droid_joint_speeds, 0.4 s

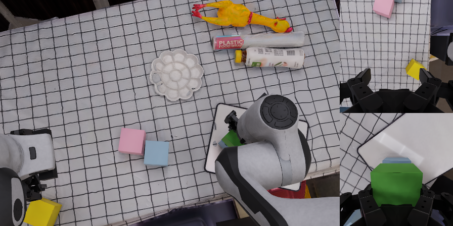R joints 3 -21 -3 -168 -2 147 14, 331 -248 146, 0 0 -100, -84 -54 -1, 65. L joints 0 -41 -1 -153 0 113 44, 334 250 321, 1 0 -100, -100 -2 -1, 85. Camera 230 -26 1096, 21 -4 -98, -19 -98 0

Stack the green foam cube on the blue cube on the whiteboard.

[-0.01, 0.01, 0.00, 0.00, 0.00, 0.01, -0.01, 0.70, 0.00, 0.00, 0.00, 0.00, 0.00, 0.00, 0.00, 0.00]
